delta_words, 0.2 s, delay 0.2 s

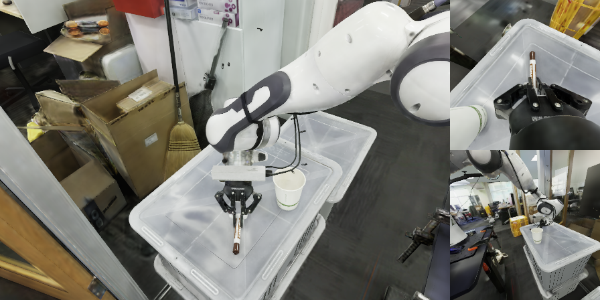R -13 696 424, -5 80 -59, -99 2 11, 17. Camera 711, -5 69 72, 100 7 0

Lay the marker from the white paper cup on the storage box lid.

R left 8 up 3 near 9 tipnear 2 cw 1 tipleft 1 close 17
